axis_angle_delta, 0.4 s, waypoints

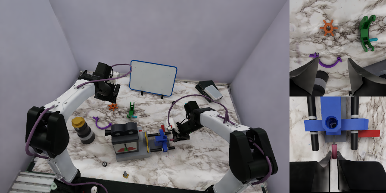R 266 -144 57, -15 62 -77, 97 23 -1, 10. L 412 224 154, 50 -10 -86, -20 -98 0, 60. Camera -77 5 810, 63 4 -78, 9 -100 3

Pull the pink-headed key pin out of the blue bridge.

right position: 0.4 -1.7 0.1; rotation: -0.14 0.33 0.93 1.2; gripper: 0.0
left position: 0.0 0.0 0.0; rotation: -0.12 -0.99 -0.11 0.1; gripper: 6.0
